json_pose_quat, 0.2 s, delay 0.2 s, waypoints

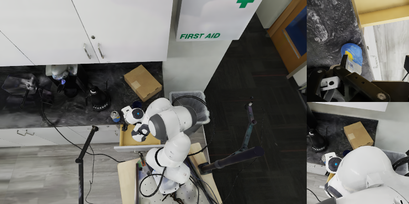R 406 211 131, 24 34 -91, -89 45 -7, 88. Camera -60 96 1356, 43 -11 -90, -25 -97 0
{"arm": {"position": [0.406, 0.211, 0.131], "rotation": [0.199, -0.518, 0.828, 0.084], "gripper": 0.088}}

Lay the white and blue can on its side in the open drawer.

{"arm": {"position": [0.453, 0.226, 0.154], "rotation": [0.276, -0.490, 0.813, 0.151]}}
